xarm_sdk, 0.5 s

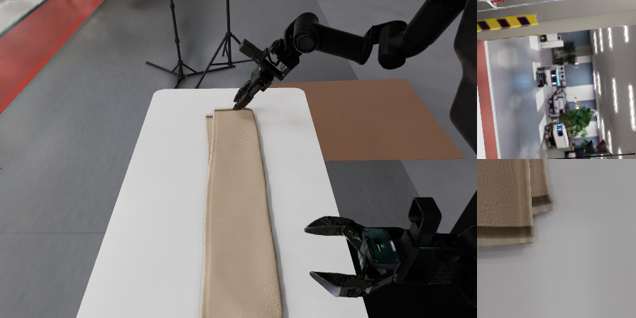R 525 -454 34, 64 -3 -77, -5 -100 0, 46. L 401 250 174, 100 -5 3, -5 -100 -9, 95. Camera 497 613 707, 1 -75 -66, -100 -1 -1
right.set_servo_cartesian([524.6, -454.1, 33.8, -180.0, -40.0, -3.1])
right.set_gripper_position(411)
left.set_servo_cartesian([400.6, 249.5, 173.9, -72.2, -84.8, -110.7])
left.set_gripper_position(850)

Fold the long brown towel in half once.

right.set_servo_cartesian([525.7, -453.9, 20.9, -180.0, -40.1, -3.1])
right.set_gripper_position(370)
